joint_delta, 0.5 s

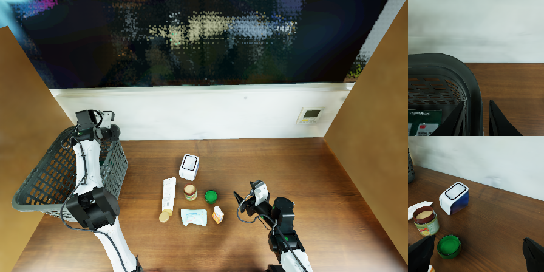R joints 0 46 18 13 -30 -7, 296 -161 209, 83 51 -22, 52 -85 -1, 79. L joints 22 124 134 -51 17 14, 551 427 300, 77 0 -64, 2 -100 1, 24. Camera -48 -7 894, 69 1 -73, 0 -100 -2

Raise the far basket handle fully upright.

R500500500500500500502 L502486459518501505499
